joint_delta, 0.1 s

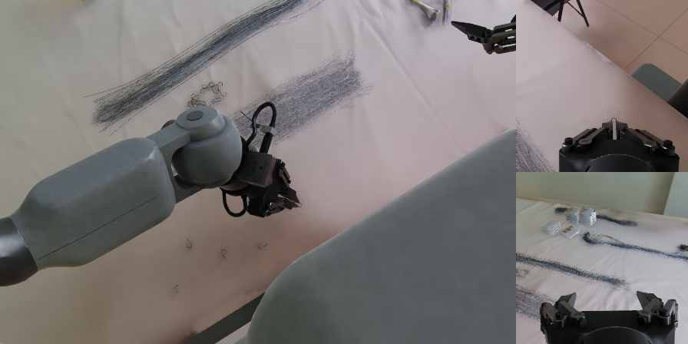R joints 84 -74 -85 117 3 -30 -79, 299 -454 226, 76 29 -58, 37 -93 1, 89. L joints -1 -71 78 -97 -10 21 50, 198 -105 35, -37 -35 -86, -67 74 -1, 7. Camera 116 17 1091, 15 -9 -98, -52 -85 0

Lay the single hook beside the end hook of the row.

L471480518541514411552498
